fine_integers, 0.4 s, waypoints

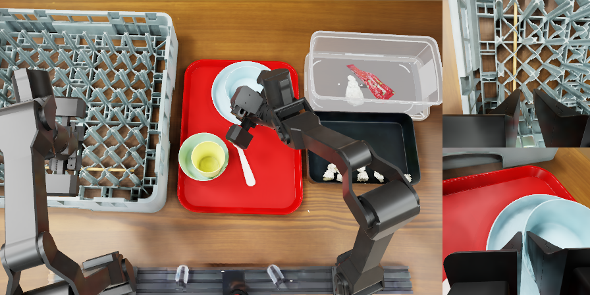R 416 -8 51, 48 57 -66, 85 -48 20, 3. L 254 328 169, 13 8 -99, 99 -2 13, 14. Camera 26 32 900, 31 0 -95, 0 -100 0
41559,-809,5060,-22394,-14457,-11449,300,25372,32778,16928,22005,21786,2306,1391

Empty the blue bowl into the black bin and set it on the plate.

41513,-847,4878,-22454,-14520,-11370,2348,25382,32786,16933,22017,21782,2300,1524
